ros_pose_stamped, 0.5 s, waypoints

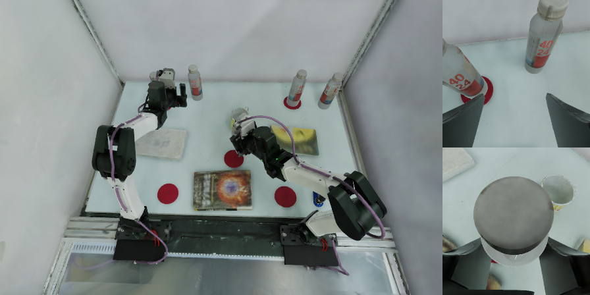R 330 -53 152, 74 56 -38, 64 -75 15, 58. L 553 231 151, 93 -12 -33, -13 -99 1, 87. Camera -175 -24 950, 50 5 -86, 4 -100 -3
right_pose: {position: {x: 0.3301, y: -0.0527, z: 0.1519}, orientation: {x: -0.762, y: -0.326, z: -0.543, w: 0.133}}
right_gripper: {position: 0.0576}
left_pose: {position: {x: 0.5525, y: 0.2308, z: 0.1513}, orientation: {x: 0.815, y: -0.051, z: 0.576, w: 0.041}}
left_gripper: {position: 0.0868}

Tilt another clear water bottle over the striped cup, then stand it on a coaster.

right_pose: {position: {x: 0.3209, y: -0.0321, z: 0.1301}, orientation: {x: -0.770, y: -0.284, z: -0.537, w: 0.196}}
right_gripper: {position: 0.0295}
left_pose: {position: {x: 0.5524, y: 0.2317, z: 0.1518}, orientation: {x: 0.817, y: -0.046, z: 0.574, w: 0.035}}
left_gripper: {position: 0.0872}
